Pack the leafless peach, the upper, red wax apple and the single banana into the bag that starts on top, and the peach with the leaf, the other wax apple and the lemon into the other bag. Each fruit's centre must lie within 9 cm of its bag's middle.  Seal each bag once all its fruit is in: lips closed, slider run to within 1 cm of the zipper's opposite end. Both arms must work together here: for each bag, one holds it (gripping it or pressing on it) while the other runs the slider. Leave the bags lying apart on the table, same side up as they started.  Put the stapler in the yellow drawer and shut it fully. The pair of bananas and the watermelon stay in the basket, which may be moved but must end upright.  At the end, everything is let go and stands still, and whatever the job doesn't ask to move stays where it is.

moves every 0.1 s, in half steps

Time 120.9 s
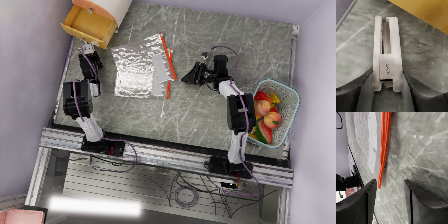C579 R521837357414542528546588511040 L406840390479534592597500523037

R498496507
R498496501
hold
hold
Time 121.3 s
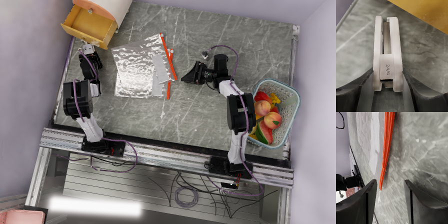C579 R521836357413541528545588512040 L406840390479534592597500523037

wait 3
R487506506 L496484493
R472512510 L496466485
R462514513 L486458452
R456514513 L475448419
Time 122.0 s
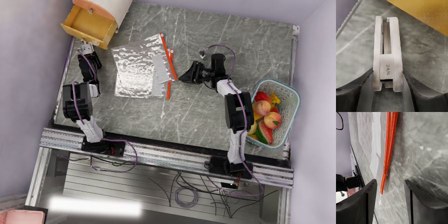C579 R517838358412540526544589512040 L405837387478534591597500524037

R459510516 L470450393
R465506521503506497500 L473458388497504500490
R478506518502508496500 L487448408493520501490
R490506516502508496500 L498436424488532502490
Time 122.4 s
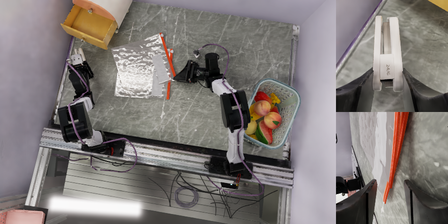C579 R511838359411539525543589513040 L398826373476532592597498526037

R500506513502508496500 L512410449483552504490
R502506512502506496500 L526398466477568503490
R503508510502506496500 L537386482474580503490
R503508510502506496500 L544386482470586501490
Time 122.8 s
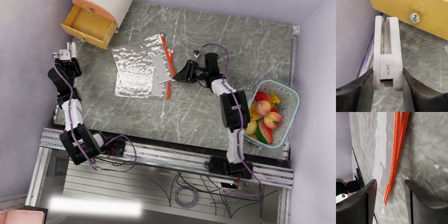C579 R511838360412539526543589512040 L394804371495533594600504504037

R502506509502504496492 L554400471466588499490
R502506506502504496492 L561408463465586495490
R501506502500502497484 L559432462468568493490
R500502500500500497484 L557454459473548489490
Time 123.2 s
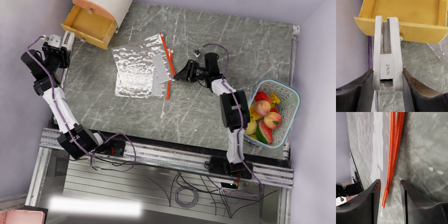C579 R511839361413541529545588512026 L395782372522541588596508473037

R499500498500498500484 L564488481470530488490
R499500496500498500487 L566504511471520493490
R499500496500498500489 L564514541469514497490
R499500496500498500491 L564522553467510501490
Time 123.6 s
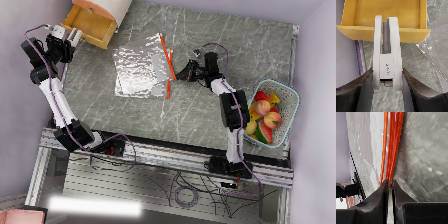C579 R511839361413541529545588512006 L402779376530550581593503463037

R499500496500498500494 L551520556465504505490
R499500496 L543516555464498506490
R499500496 L540520552461496509490
R499500496 L542528548456496510490
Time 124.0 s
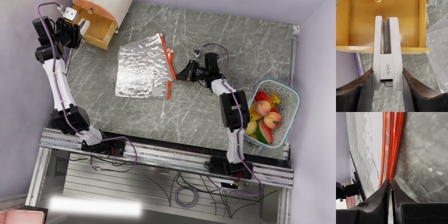C579 R511839361413541529546588512005 L408780390529562573592504461037

R499500496 L541536544452496511490
L540540540449496510490
L530536512459496507490
L520534481466496502490
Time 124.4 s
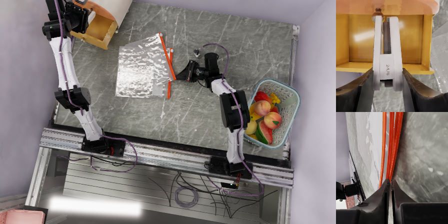C579 R511839361413541529546588512005 L412782402523573564592505462037

L515544462473496499490
L522550482482498497490
L525558503487500497490
L529562513492502496490
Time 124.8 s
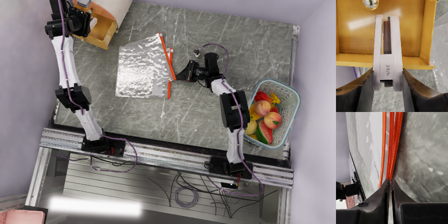C579 R511839361413541529546588512005 L413789400522579558593501463037

L526552523
L524552527
L523546525
L525544524
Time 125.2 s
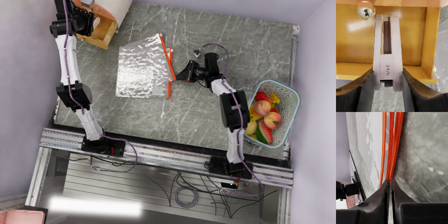C579 R511839361413541528545588512005 L415794404522578559593502463037

L525542521
L525542518495502497490
L524542517495502497490
L524540517
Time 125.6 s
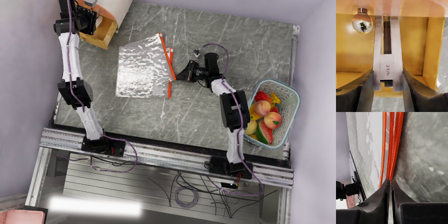C579 R511839361413541528545588512005 L416798407522578559593502463037

L525538518
L525536518
L525536518
L524530519
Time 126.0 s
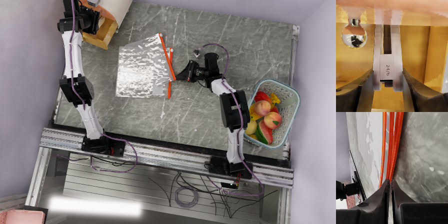C579 R511839361413541528545588512005 L418804410522579557593501463037

L520514515
L517502512
L515494506
L515490503
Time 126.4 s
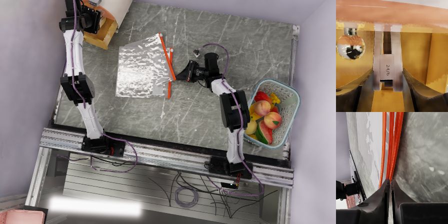C579 R511839361413541528545588512005 L418806412522579557593501463037

L516494500
L516496500
L514496499
L510496500
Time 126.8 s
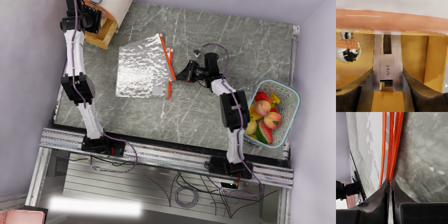C579 R511839361413541528545588512005 L420806412523579557593501463037

L506498498
hold
hold
L502502496
hold
L502502496
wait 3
